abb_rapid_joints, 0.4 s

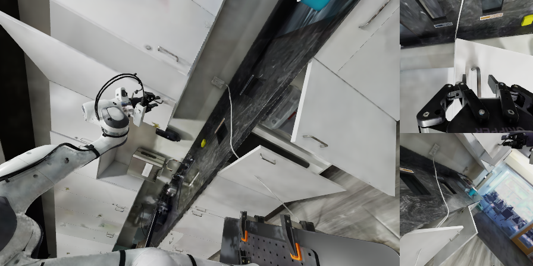R joints 9 -14 4 -117 4 160 -4, 651 157 556, 82 20 -54, -23 97 1, 50. Camera 132 -454 406, 57 79 -21, 24 -40 -89
MoveAbsJ [9.4,-13.8,4.1,-116.7,3.9,160.5,-4.1], vmax, fine, tool0;
g_MoveTo 49.8;

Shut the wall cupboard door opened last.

MoveAbsJ [11.5,-1.0,1.1,-104.2,15.7,164.1,-18.7], vmax, fine, tool0;
g_MoveTo 49.6;
